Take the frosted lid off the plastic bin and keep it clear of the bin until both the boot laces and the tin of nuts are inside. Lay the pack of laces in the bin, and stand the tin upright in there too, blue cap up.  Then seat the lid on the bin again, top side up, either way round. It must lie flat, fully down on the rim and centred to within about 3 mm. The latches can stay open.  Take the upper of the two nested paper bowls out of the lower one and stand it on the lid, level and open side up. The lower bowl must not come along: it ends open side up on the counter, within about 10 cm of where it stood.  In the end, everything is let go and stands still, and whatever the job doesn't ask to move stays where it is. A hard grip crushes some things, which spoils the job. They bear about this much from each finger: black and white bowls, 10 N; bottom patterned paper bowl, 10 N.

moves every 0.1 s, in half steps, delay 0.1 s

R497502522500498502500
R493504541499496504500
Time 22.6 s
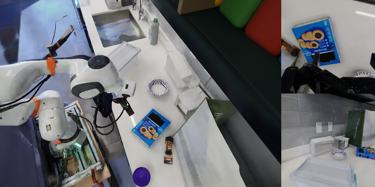C555 R484677356521598503447509584088e356600322

R489506581501492506500
R486508615501488508500
R483510647500486512500
R482510665500484514500
R484512676500484514500
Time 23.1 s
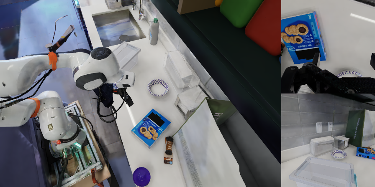C555 R480679375516599505439506579088e362597322

R486512678499484516500
R488514678499484516500
R490514679499486516500
R492514681499486516500
R491516683499484516500
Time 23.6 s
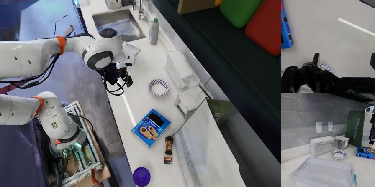C555 R475681407507600506429501571088e379589330

R491516685499484516500
R489516685499484516500
R489516685499486516500
R487516684499486516500
R488514664499488516500
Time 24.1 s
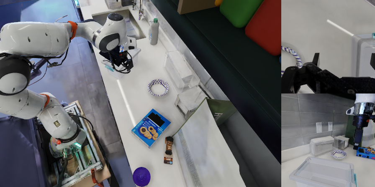C555 R472684439499600507421495561088e396586345

R489512646497488516500
R491508608498492514500
R494504578498496512500
R495500546499500508500
R496496524497502506500
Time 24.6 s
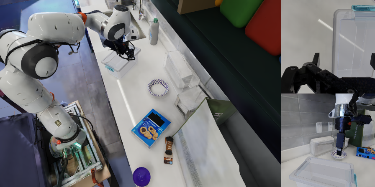C555 R471687458493600507417491556088e408588358

R494494511
R491492505
R491494503
R491494503
R491496503
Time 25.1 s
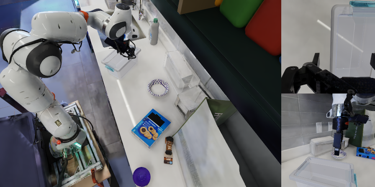C555 R471686459492600506418490556088e409589360

R495498503
hold
hold
hold
hold
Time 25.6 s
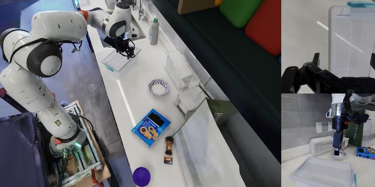C555 R470686460492600505418490557088e410589360

hold
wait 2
R501516506502500500478
R502532512500498500478
R502556523500498500481
R505574535502498498490
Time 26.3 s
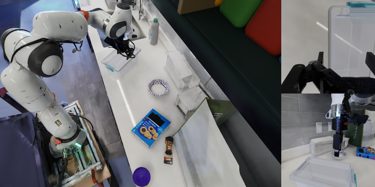C555 R470688460490599505418489557066e411589362

R507576535
R506574527
R505558517
R507546509
R506532503
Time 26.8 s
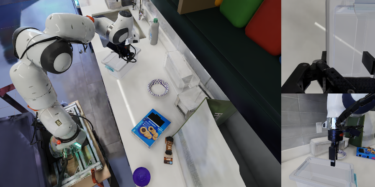C555 R470701465489599505418488556066e416592367

R504526501
R502518498
R501512496
R501510496
R501508496
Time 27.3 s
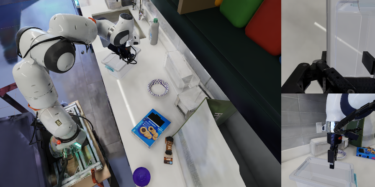C555 R470703466489599505418488557066e417593369

R501508496
R501508496
R499506494
R500506490
R498506489
R498506488
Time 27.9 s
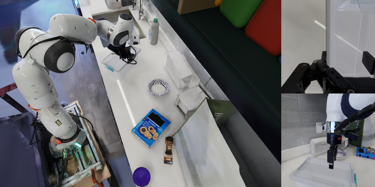C555 R471703466491599507418488556066e417592368

R498506488
R498506488
R498506489
R498506489
R499506492
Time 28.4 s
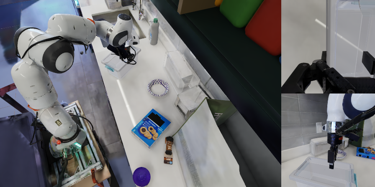C555 R470703466492599507418489556066e416592368

R499506492
R499508494
R499506494
R499484494
R499460494
R496430489
R494400487
R494394487
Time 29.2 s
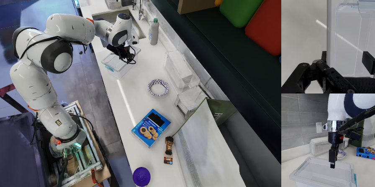C555 R470700464492600506418490556066e414591366

R496400489
R499426494
R502452500
R505470505
R507480505
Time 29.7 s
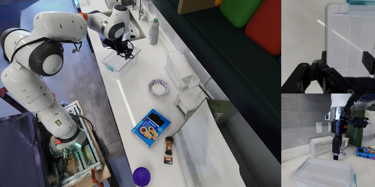C555 R468689462493600506417491556066e410589361

R507480507
R507480507
R507480507
R507484509
R505492509
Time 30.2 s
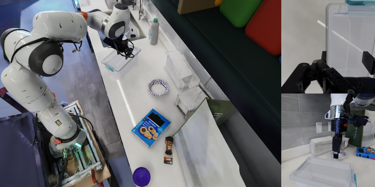C555 R469687462493600505418491556066e410589361

R501500508
R499504506
R497506504
R498504502
hold
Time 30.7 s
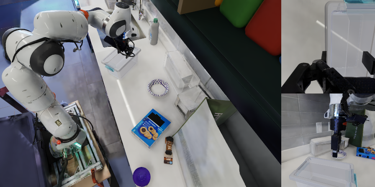C555 R469687463491599506418490557066e411589362

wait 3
R503520505
R509542507
R510564512
R514578514
R511576510
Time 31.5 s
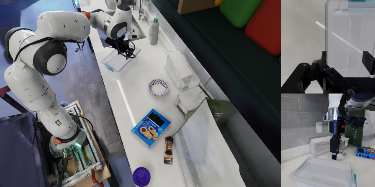C555 R470692464490599505418489557066e413590364

R507568505
R504552501
R502538498
R501524496
R501514494
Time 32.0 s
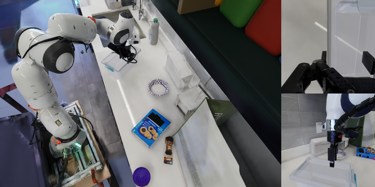C555 R471702465489599505418488557066e416592368

R501508494
R501508494
R501508494
R501508494
R499506494
R499502494
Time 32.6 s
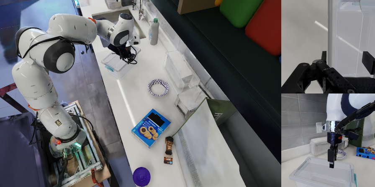C555 R471703465490599506418488556066e417592368

R499498494
R497498493
R497498493
R497498493
R499498496
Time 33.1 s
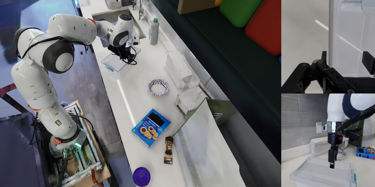C555 R471703465491599506418489556066e416592368

hold
hold
hold
hold
R502498502500500500478
R502498502500500500478
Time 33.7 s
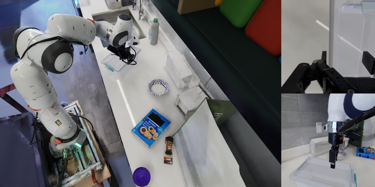C555 R471703464492599506418490556063e416592367

R502500502500500500481
R502506500498502502491
R500506500498502502492
R502506500498502502492
R502506500498502502492
R502506500
R502506500
R500506500
R500506500
R500506502
R500506502
R500506502
R500506502
R500506502
R500506502
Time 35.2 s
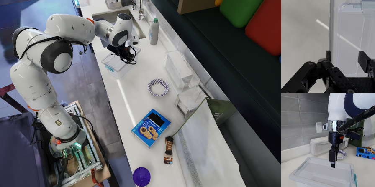C555 R471702464492599506418490556052e415591367

R500506502
R500506502
R500484502
R500462502
R501438496
R501418492
R500422464502506500490
R498432435502512498490
R494450388502522498490
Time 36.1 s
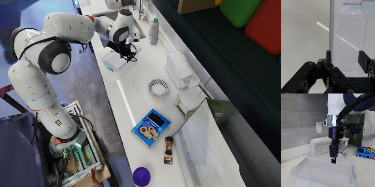C555 R472695462491600504419490558052e413590363

R487468352504528499490
R481478325504532501490
R477480314506534499490
R475482314509536497490
R473482315511538496490
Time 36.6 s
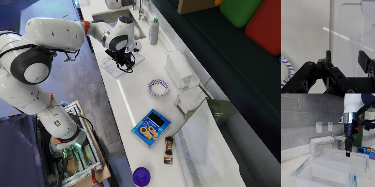C555 R474693433491600503432492572052e402587349

R474484322511538496490
R475484324511536494490
R477490336511536494490
R480496347509534491490
R481522379507524491490
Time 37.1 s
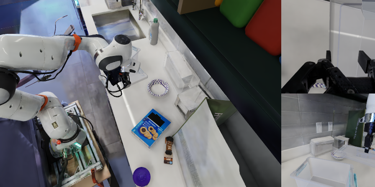C555 R472694401492599507450490586052e386587334

R484546410506516491490
R490584450506508491490
R496612477503504492490
R500630490503500492490
R505636497503498494490
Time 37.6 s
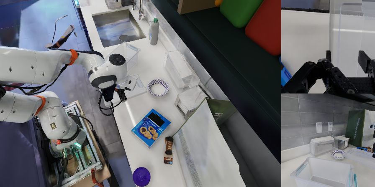C555 R470709389494600508458490590052e382588331

R508618501
R509596507504496499490
R511570510504496499490
R512550512507496497490
R512538512507496497490
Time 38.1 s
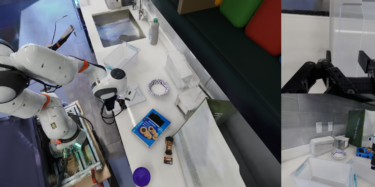C555 R469729388494600507458492590052e395586339

R510530512507496495490
R511516510507498495490
R509506507507498497490
R505504507507498497490
R505504505505498497490
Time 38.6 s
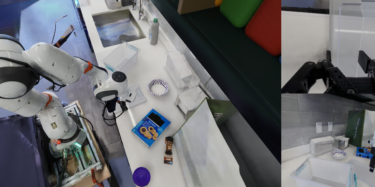C555 R470732389495600507457491590052e400586342

R505504505505498497514
R505504505505498497514
R505504505505498497514
R505500507505498497505
R505496507505498497500
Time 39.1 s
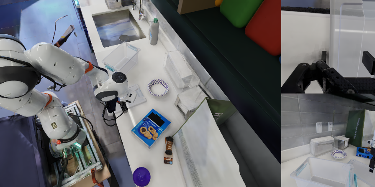C555 R470733389495600508457491590066e401586343

R501496504
R500496502
R500496502
R500496500
R500496500
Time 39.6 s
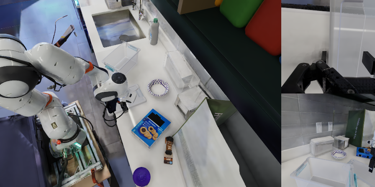C555 R471733389496599509457490590066e401586343

R498496500
R498496500
R498496500
R498496500
R498496500
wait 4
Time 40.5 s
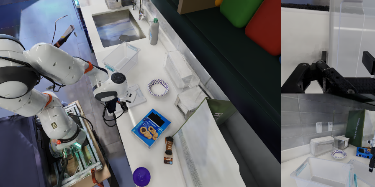C555 R470732389497599510457490589066e399586342

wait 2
R500480500
R500458500
R510426489500496500473
R522398479500494498473
R551390447502480490476
R571394420503466484486
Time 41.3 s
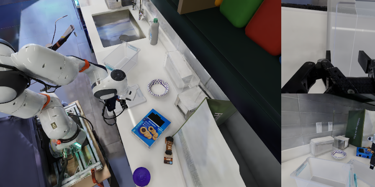C555 R472722389497599511453489588044e392586336

R592408391505452479495
R605422373506444477500
R613438362504440474500
R616450358504440476500
R618464355502440476500
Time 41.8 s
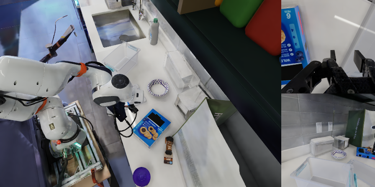C555 R489707369508598519426493567038e384588327

R623474353501442478500
R625488350500442478500
R629500352500444478500
R634510357499444480500
R640518356498442477500
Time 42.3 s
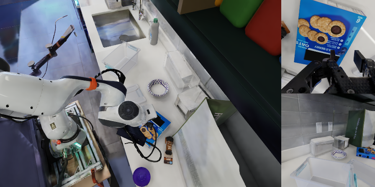C555 R507703345517594531407504537038e392589323

R645526355493454483500
R642532357490466488500
R619524385483478493500
R614524395474484498500
R610526404471488502500
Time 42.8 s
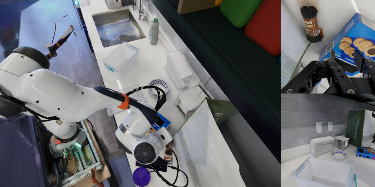C555 R525707326520589541403513521038e415589334

R594528418475492504500
R575532423479494505500
R550528441485494506500
R533516459489496504500
R525506472491496503500
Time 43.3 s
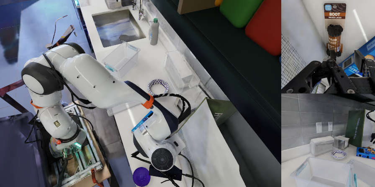C555 R536711317518592535402513518038e433594350

R521500481494496501500
R519498485494496499500
R517498484494496499500
R514500486
R510502489
